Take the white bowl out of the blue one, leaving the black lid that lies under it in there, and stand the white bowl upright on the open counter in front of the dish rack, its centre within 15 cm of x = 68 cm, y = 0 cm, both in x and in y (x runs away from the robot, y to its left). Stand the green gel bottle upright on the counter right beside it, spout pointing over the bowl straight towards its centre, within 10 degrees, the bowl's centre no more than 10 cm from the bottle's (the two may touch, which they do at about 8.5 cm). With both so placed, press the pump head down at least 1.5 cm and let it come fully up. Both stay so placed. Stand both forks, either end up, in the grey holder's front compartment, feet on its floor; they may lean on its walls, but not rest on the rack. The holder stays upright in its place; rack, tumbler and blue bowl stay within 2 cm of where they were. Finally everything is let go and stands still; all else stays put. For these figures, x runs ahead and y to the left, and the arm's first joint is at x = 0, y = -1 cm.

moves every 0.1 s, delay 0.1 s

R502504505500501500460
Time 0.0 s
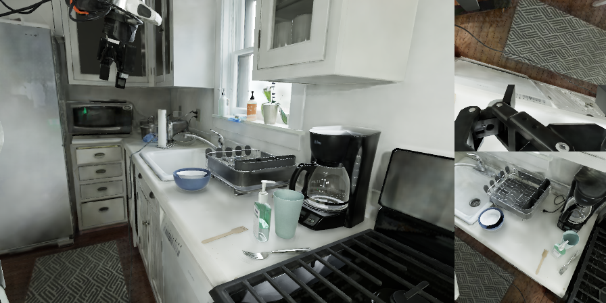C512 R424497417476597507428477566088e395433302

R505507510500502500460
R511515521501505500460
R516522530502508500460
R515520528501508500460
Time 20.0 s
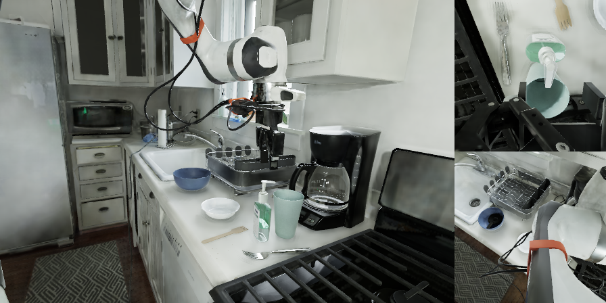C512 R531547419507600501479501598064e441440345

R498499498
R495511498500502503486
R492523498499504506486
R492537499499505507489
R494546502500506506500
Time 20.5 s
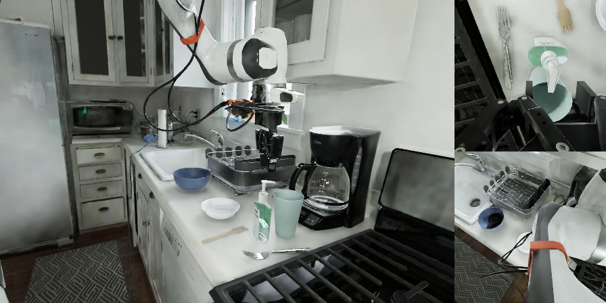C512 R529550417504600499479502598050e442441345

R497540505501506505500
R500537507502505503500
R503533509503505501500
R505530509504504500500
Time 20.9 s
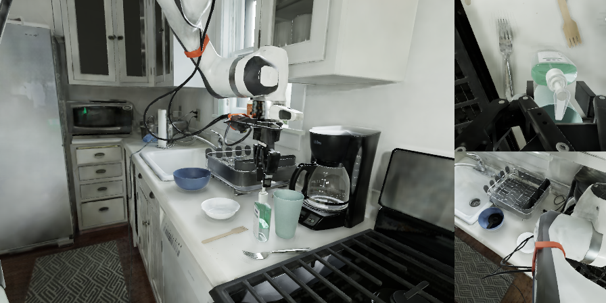C512 R527561416499600497480503598050e446444347

R505527508503504499500
R504525507503504499500
R504521507503504499500
R504519507503504498500
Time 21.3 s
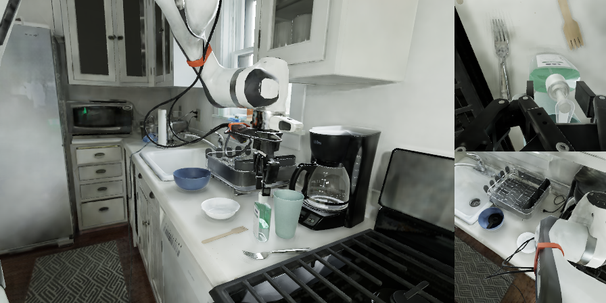C512 R527566417498600498480502598050e448445348

R504518507502504498500
R504518506502504498500
R504518506502504498500
R505517506502504498500
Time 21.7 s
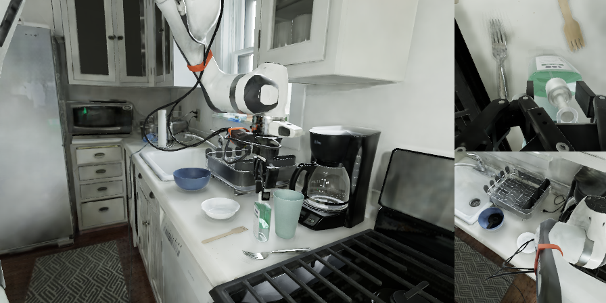C512 R527569417498600498481501598050e449446349

R505514506502504498500
R505511506502503498500
R505509506502503498500
R504508506501503498500
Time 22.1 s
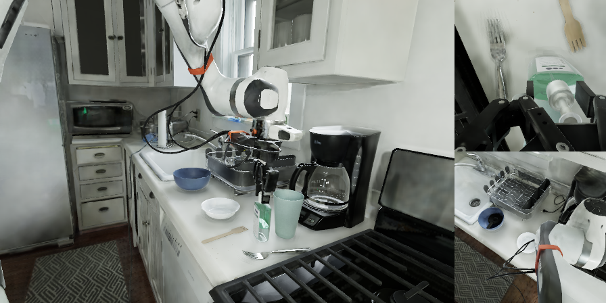C512 R527571417498600499481501598050e450447349

R504508506501503498500
R504508506501503498500
R503507505501503499500
R502505504
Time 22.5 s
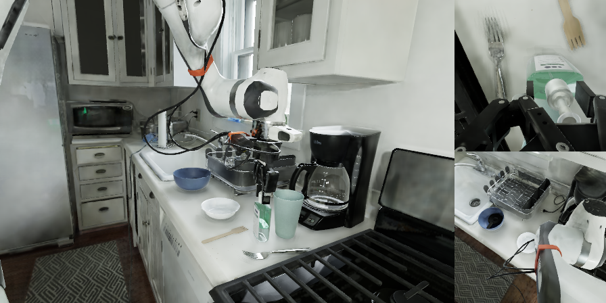C512 R528572418499600499483501598050e450447350

R502502502
R502500501
R501498501
R501498501
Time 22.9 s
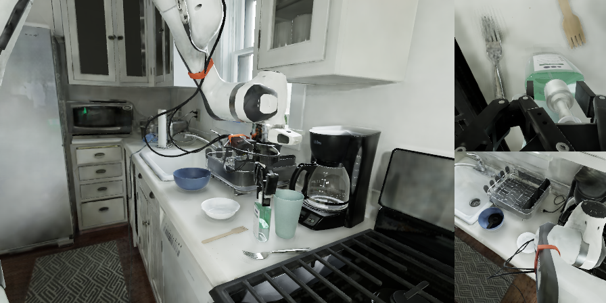C512 R528573418500600499484501599050e451448350

R500498502
R500498502
R500499501
hold
hold
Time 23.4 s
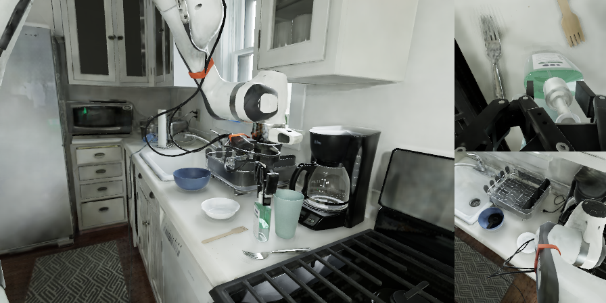C512 R528573418500600500484500599050e451448350

hold
R499500500500500500460
R499500500500500500460
R499500500500500500460
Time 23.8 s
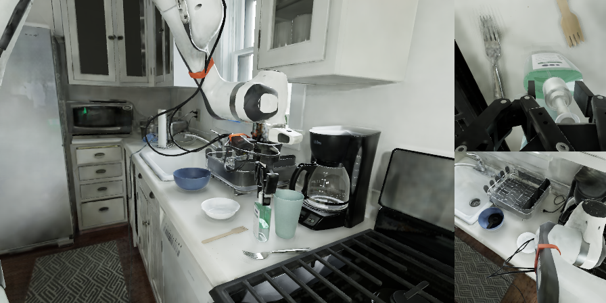C512 R528573418500600500484500599037e451448350

R499500500500500500462
R499500500500500500472
R499500499500500500473
R499500499500500500473
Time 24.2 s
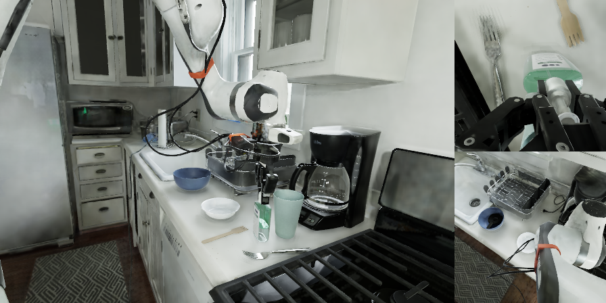C512 R528573418500600500484500599027e450447350

R499500499500500500473
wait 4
R495486501
R491472502
R480453508500502500490
R470437512499504500490
R462445520499508500490
R458460525499512500490
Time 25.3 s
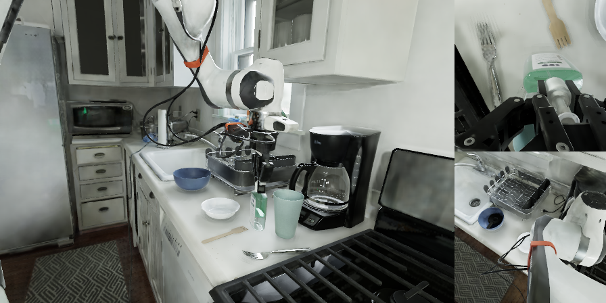C512 R523561423500600501487499599027e445444350

R457478526499514500490
R467491517499511501490
R469496517499512501490
R470496518499514500490
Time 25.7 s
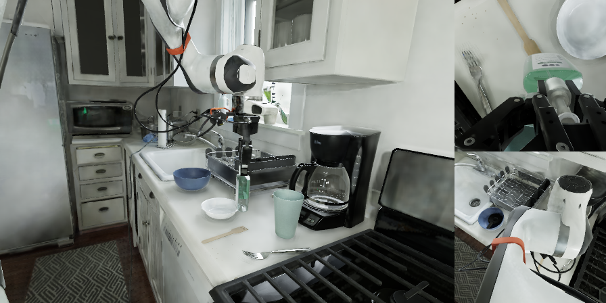C512 R512557432500600501499499600027e440442350

R467495523499516500490
R472494519499512500490
R471494521499512500490
R471494522499513500490
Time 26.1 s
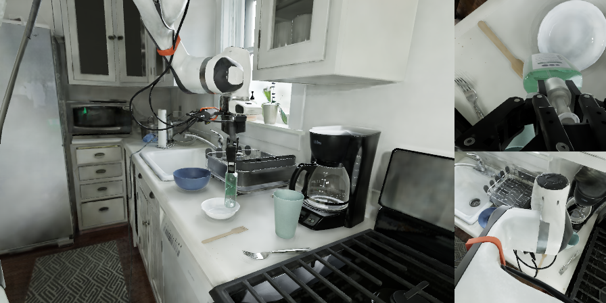C512 R503557440500600501512499599027e437442353

R468495526499515500490
R474495521499512500490
R474495524499513500490
R474495526499514500490
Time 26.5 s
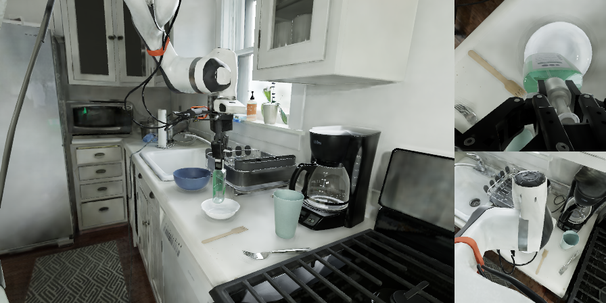C512 R494557447500600501525499597027e435442355

R472495530499515500490
R478496526498512500490
R477497528498512500490
R477499530498513500490
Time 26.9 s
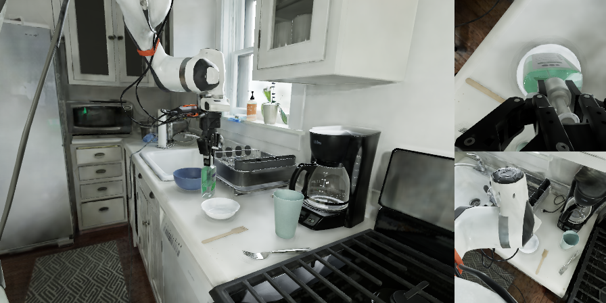C512 R485556455499600501537499593027e433442358

R474500533498515500490
R481500526498512500490
R487511521498509499490
R494521516498507499490
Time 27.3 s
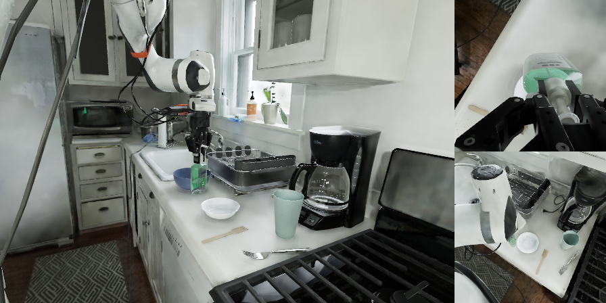C512 R476557463499600501548500587027e432444362

R499521511498506499490
R505523509499504498490
R510522508500502497490
R512520507501501497490
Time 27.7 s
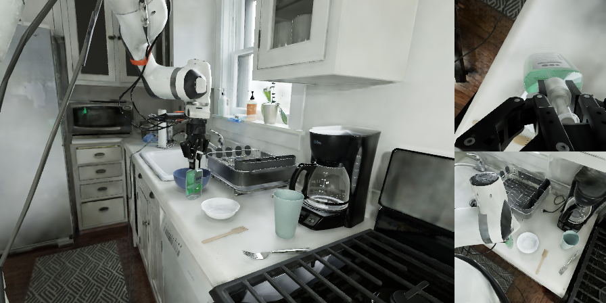C512 R474564464497600499552502585027e434447365

R512516506
R511513505
R511510504500500497490
R511509503500499497490
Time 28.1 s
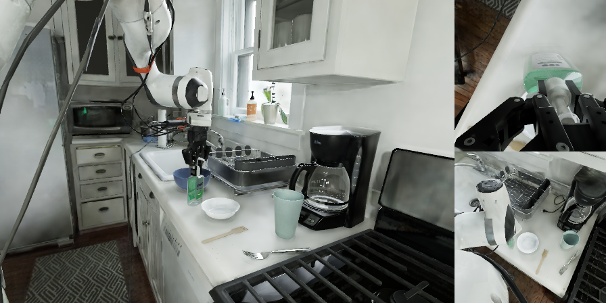C512 R475569464497600499553502585027e435449367

R511508503500499497490
R511508504501499497490
R511508504501499497490
R510506504501499497490
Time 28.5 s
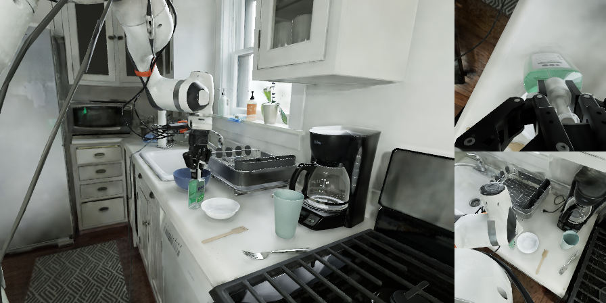C512 R476572464497600499553502585027e436450368

R509503503501499497490
R508501504501499497490
R507501503501499497490
R507501503501499497490
R507500503500499497490
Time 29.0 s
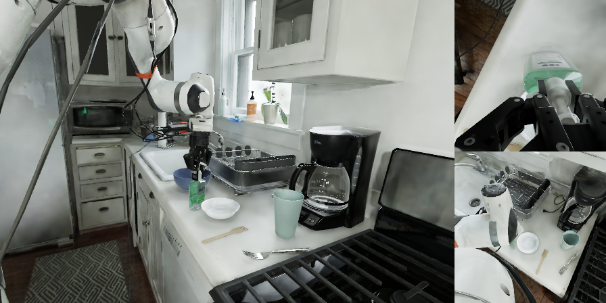C512 R477573464498600500553502585027e436450368

R506500502
R504500502
R503500502
R502500502
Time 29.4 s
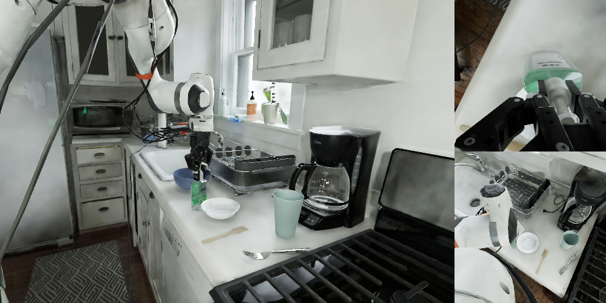C512 R478573464500600499552501585027e436450368

R501500502
hold
hold
hold
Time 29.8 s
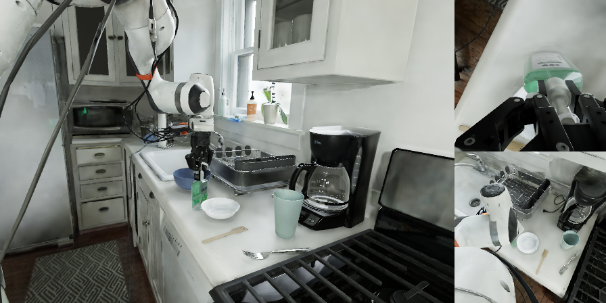C512 R478573465500600500553500585027e437450368

hold
hold
hold
R499500499500500500519
R499500499500500500519
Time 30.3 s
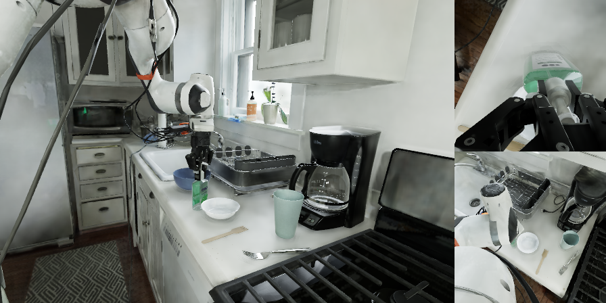C512 R479573465500600500553500585027e437451368

R499500499500500500519
R499500499500500500512
hold
hold
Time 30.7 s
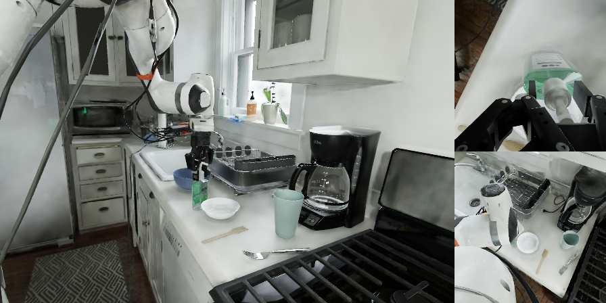C512 R478573465500600500553500585046e437450368

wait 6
R499490499
R499481499
R499463499
R499447498
R498444496
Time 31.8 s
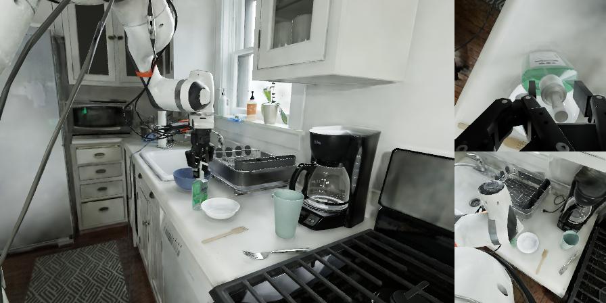C512 R479567466501600500553499585046e435449367

R496447496
R494462496499500503460
R493475497499499503460
R493487498499499504460
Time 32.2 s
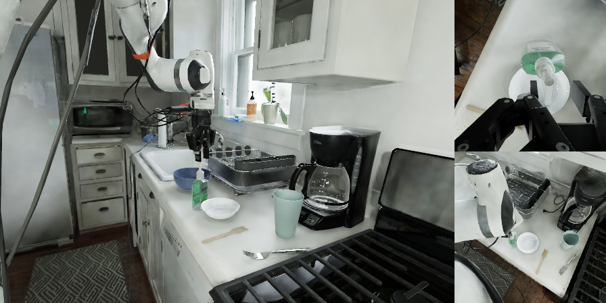C512 R480554465503600500553498585033e433445363

R493493498499499504467
R493496498499499504477
R494496499500499504486
R494495499500499504500
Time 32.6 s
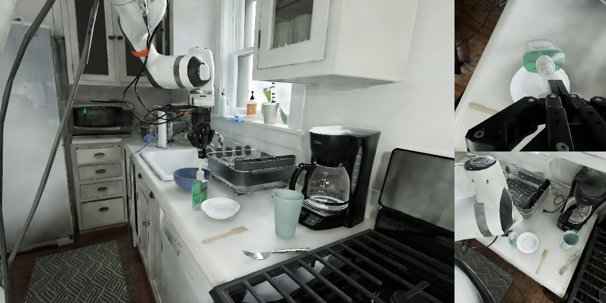C512 R480553465503600500553499585000e432445362

R494495499500499504500
R495495499500498503500
R497496499
R499497499
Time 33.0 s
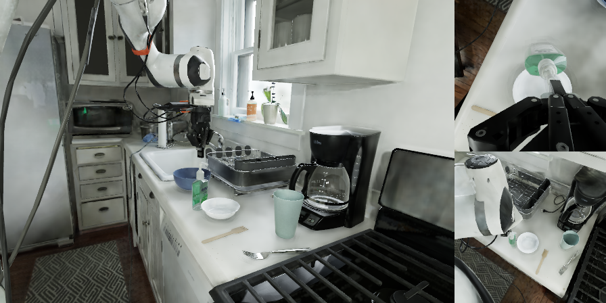C512 R478553465500600500553500585000e432444362

hold
hold
hold
hold
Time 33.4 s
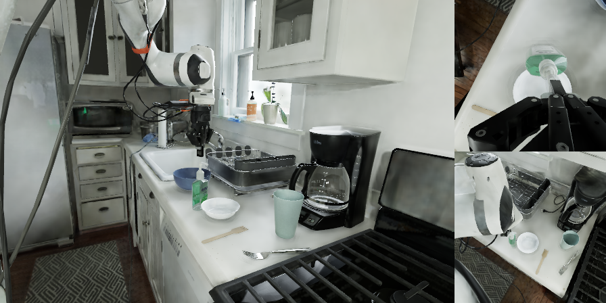C512 R478552465500600500552500585000e432444362

hold
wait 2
R500510500
R501516501
R501519501
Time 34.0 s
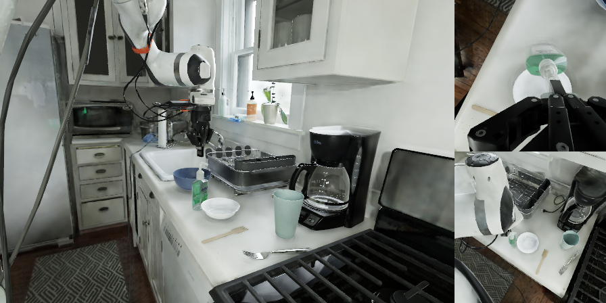C512 R478552464499600500552501585000e432444362

R502522502
R503522503
R503521503
R504517504
